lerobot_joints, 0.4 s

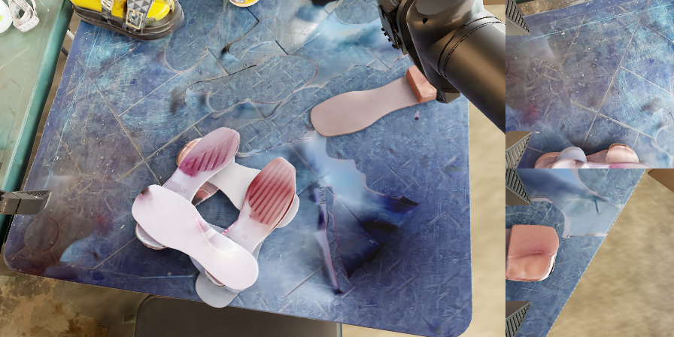R joints -70 -46 88 -64 -151 -4 -70, 561 -420 37, 11 -29 -95, -90 -43 3, 108. L joints -72 92 -76 -137 123 57 41, 315 267 150, 28 -12 -95, -42 -91 -1, 108. Camera 158 -195 703, 31 14 -94, 4 -99 -14
{"right_j1.pos": -70.4, "right_j2.pos": -45.9, "right_j3.pos": 88.5, "right_j4.pos": -64.3, "right_j5.pos": -150.7, "right_j6.pos": -3.7, "right_j7.pos": -69.5, "right_grip.pos": 100, "left_j1.pos": -71.8, "left_j2.pos": 92.3, "left_j3.pos": -75.6, "left_j4.pos": -136.9, "left_j5.pos": 123.2, "left_j6.pos": 57.4, "left_j7.pos": 41.4, "left_grip.pos": 100}

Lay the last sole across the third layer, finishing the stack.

{"right_j1.pos": -69.1, "right_j2.pos": -43.8, "right_j3.pos": 88.6, "right_j4.pos": -60.8, "right_j5.pos": -151.0, "right_j6.pos": -4.7, "right_j7.pos": -68.4, "right_grip.pos": 100, "left_j1.pos": -71.8, "left_j2.pos": 92.3, "left_j3.pos": -75.6, "left_j4.pos": -136.9, "left_j5.pos": 123.2, "left_j6.pos": 57.4, "left_j7.pos": 41.4, "left_grip.pos": 100}
